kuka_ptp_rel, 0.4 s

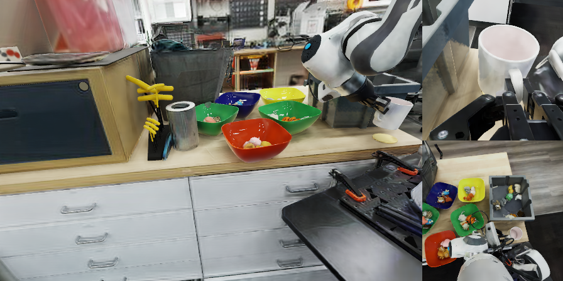R joints -1 -2 3 -161 -63 118 -25, 277 -165 125, -19 -79 -59, -98 22 2, 14. Camera -98 578 398, 82 -33 -47, -41 -91 -7

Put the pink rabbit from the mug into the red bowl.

PTP_REL {A1 -0.11, A2 0.34, A3 -0.05, A4 0.17, A5 -0.09, A6 -0.13, A7 0.36}
GRIP(0.0)
